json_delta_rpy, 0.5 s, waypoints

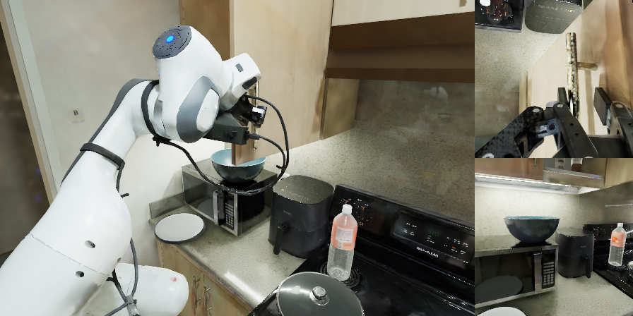R 319 -107 713, 83 17 -52, -19 98 2, 33. Camera -232 -530 858, 71 61 -33, 65 -76 0

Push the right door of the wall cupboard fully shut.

{"arm": {"position": {"x": 33.0, "y": 66.2, "z": 4.0}, "rotation": {"roll": -0.6, "pitch": -2.4, "yaw": -3.0}, "grip": 0.37}}
